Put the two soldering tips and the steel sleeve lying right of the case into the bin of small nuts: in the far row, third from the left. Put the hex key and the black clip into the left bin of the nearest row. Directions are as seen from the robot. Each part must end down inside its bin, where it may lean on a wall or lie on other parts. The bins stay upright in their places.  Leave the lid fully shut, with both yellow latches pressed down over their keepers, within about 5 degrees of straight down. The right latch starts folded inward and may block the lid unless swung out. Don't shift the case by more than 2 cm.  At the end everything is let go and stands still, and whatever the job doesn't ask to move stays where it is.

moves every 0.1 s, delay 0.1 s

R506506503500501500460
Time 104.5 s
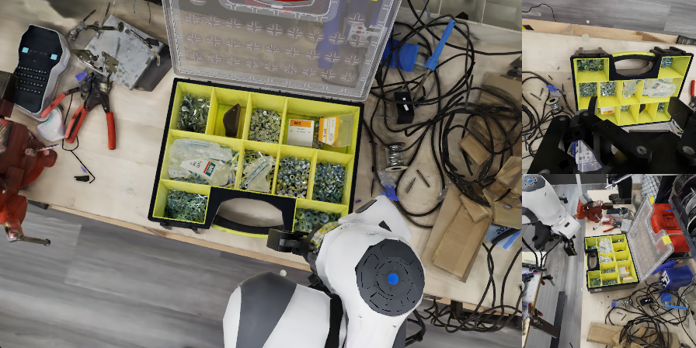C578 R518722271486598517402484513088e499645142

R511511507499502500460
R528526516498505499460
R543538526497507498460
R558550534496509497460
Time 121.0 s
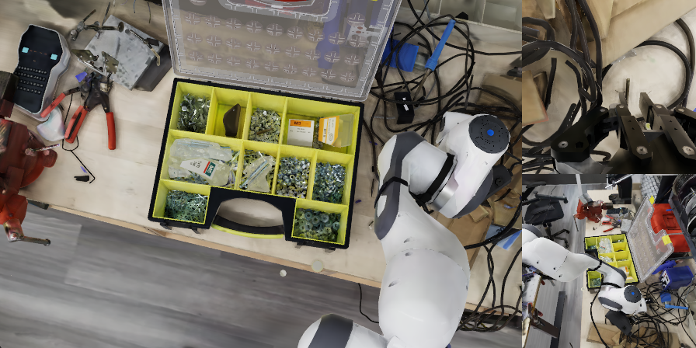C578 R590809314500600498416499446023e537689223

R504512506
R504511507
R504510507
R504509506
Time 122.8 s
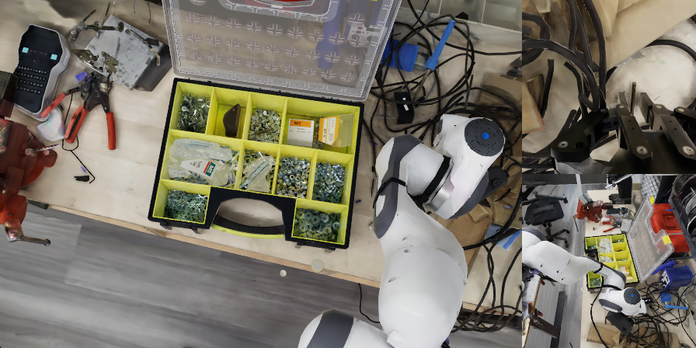C578 R591814315501600499416500446023e538692224

R499502499
R499502499
R499502499
R499502499
R499502499
R499502499
R499501499500500500477
R499499499500500500477
R499500498500500501481
R498500497499500501491
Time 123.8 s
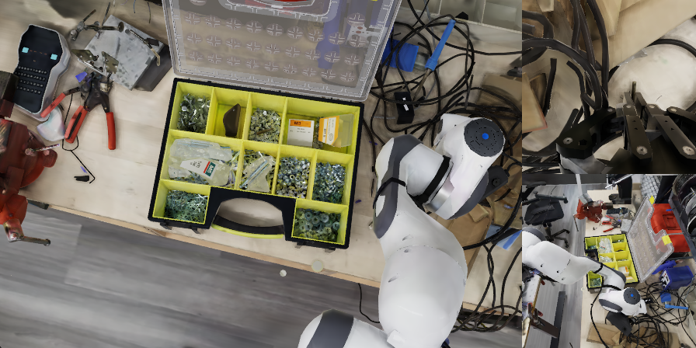C578 R592814315501600500416501446007e538693224

R498490497
R498479497
R497454497499499501500
R497429497499497501497
R488405498499494501497
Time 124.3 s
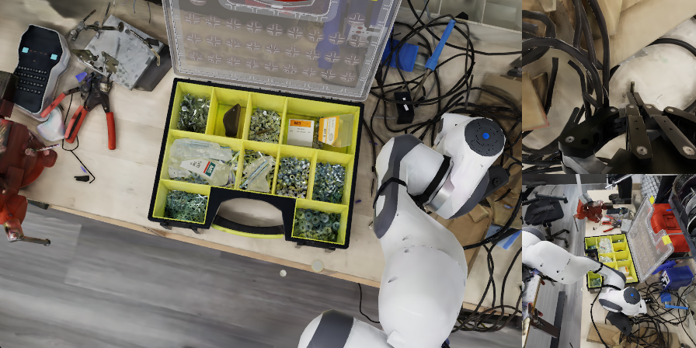C578 R592812316501600500416501446004e537691223

R479390499499492501497
R455399504499490502497
R435415507498490502497
R417444509498489501497
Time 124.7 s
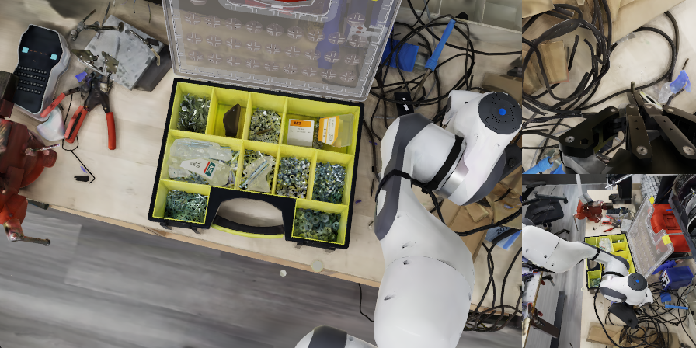C578 R587787320501600502419502441004e533681220

R407467509497490501497
R404482508497491500497
R406487508497492500497
R410486509498493500497
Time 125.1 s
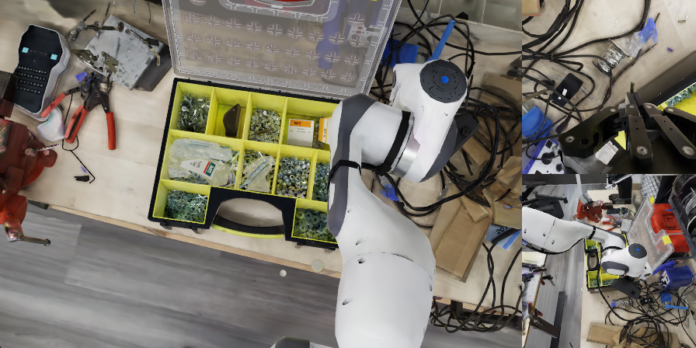C578 R560779328500600501427501431004e523675219

R413483511499493500497
R414481512499493499497
R415480513499493499497
R415483515499493499497
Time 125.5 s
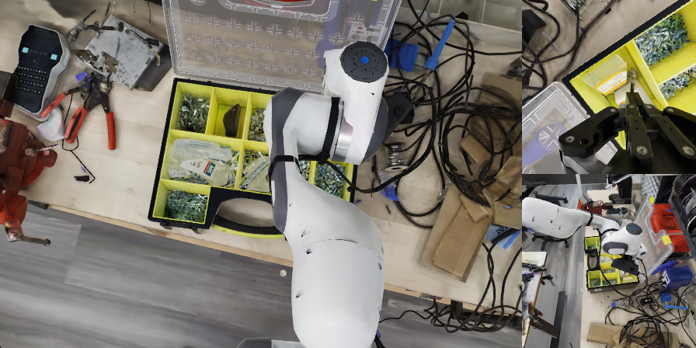C578 R531780335500600500434500425004e514675222

R417485518499493499497
R433502518499495499497
R449520518
R473538512
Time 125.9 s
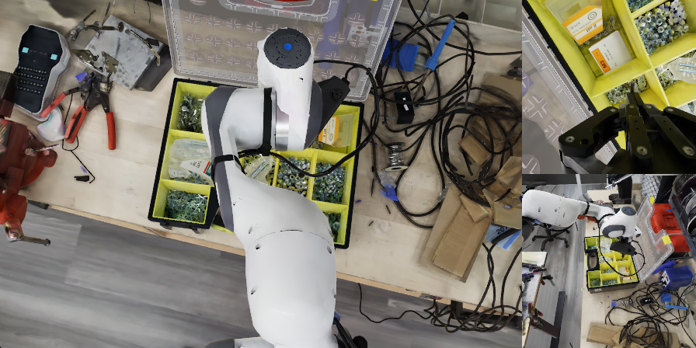C578 R505780340500600501441501419004e506677225

R491549510
R502544508
R505534507
R505520505
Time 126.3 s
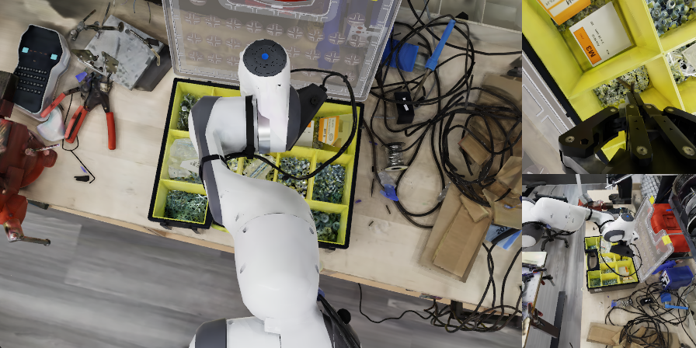C578 R499797341500600499442499419004e504685230

R504510504
R504499504
R504492504
R504488503
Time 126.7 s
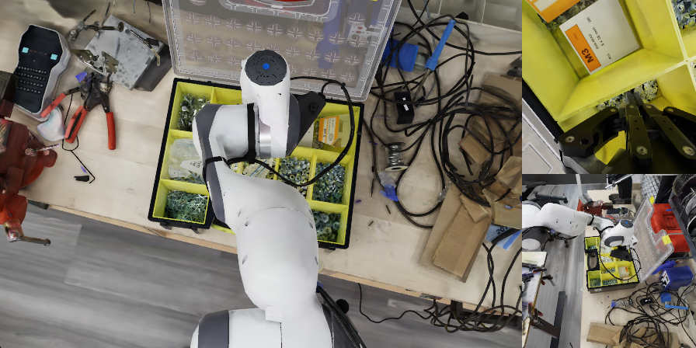C578 R499805341500600499442499419004e505689232

R504487502
R504487502
R503488502
R502490500
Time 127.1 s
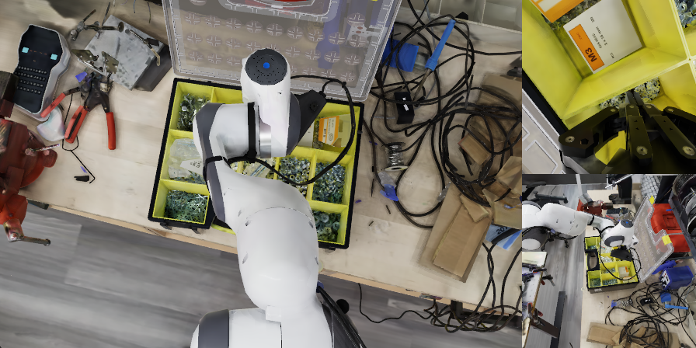C578 R500804342500600500441500419004e505690232

R501492497
R501495495
R500497495
R500499495
